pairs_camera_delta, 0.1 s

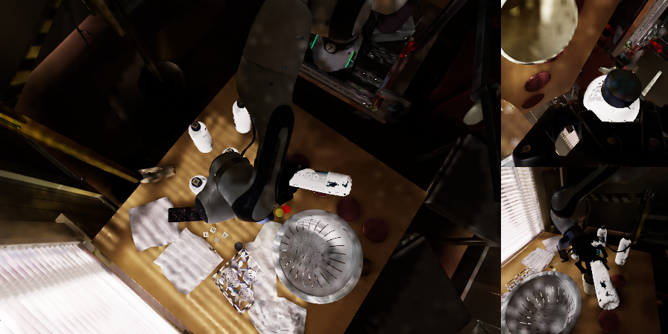R 159 28 825, 80 -23 55, 6 -89 -45, 61. Camera 1009, -1 -23 -97

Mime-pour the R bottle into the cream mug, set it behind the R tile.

position x=-9 y=-55 z=-11 rotation rx=+14.5 ry=-16.3 rz=+10.1 grip=-40
